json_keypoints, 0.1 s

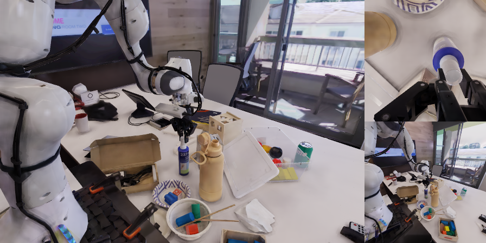R 536 87 181, -4 -7 -100, -9 99 -7, 24. Camera -16 -467 652, 63 64 -44, 71 -71 -2
{"arm": {"points": [540.7, 96.2, 300.5, 537.5, 65.6, 182.4, 533.8, 109.2, 179.4]}}

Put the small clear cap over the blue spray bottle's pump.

{"arm": {"points": [540.4, 96.3, 292.0, 536.1, 77.4, 173.1, 534.4, 97.3, 171.7]}}
